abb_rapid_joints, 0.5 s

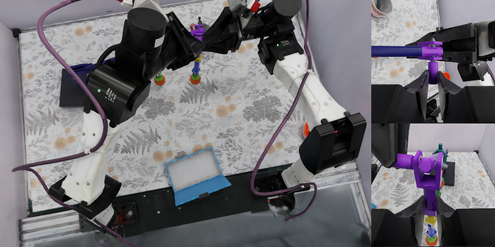R joints 7 107 88 27 -83 7, 415 -80 321, -1 100 0, 100 1 1, 15. L joints -40 120 150 -61 5 -52, 383 -62 384, 62 -61 -49, -12 -70 71, 13. Camera 116 9 883, 18 -3 -98, -18 -98 0
T_ROB_R: MoveAbsJ [7.1,107.1,87.6,26.5,-83.3,7.2], vmax, fine, tool0;
T_ROB_R: g_MoveTo 15.2;
T_ROB_L: MoveAbsJ [-39.5,119.6,150.1,-60.6,4.9,-52.4], vmax, fine, tool0;
T_ROB_L: g_MoveTo 13.1;

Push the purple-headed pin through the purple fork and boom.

T_ROB_R: g_MoveTo 0.0;
T_ROB_L: MoveAbsJ [-39.5,119.7,150.0,-60.0,4.7,-52.4], vmax, fine, tool0;
T_ROB_L: g_MoveTo 0.0;
